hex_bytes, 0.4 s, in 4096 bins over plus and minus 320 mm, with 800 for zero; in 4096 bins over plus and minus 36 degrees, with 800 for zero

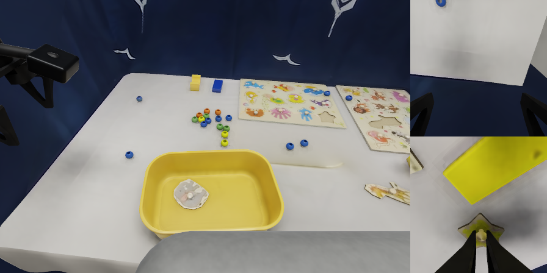R 511 372 176, 7 99 -11, 83 0 56, 10. L -279 210 243, 0 100 -4, 0 -4 -100, 90. Base. Camera 390, 0 72 70, 100 0 0

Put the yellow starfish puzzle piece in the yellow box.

7F180779E80B8047F2FFF800800800800800800014800800800
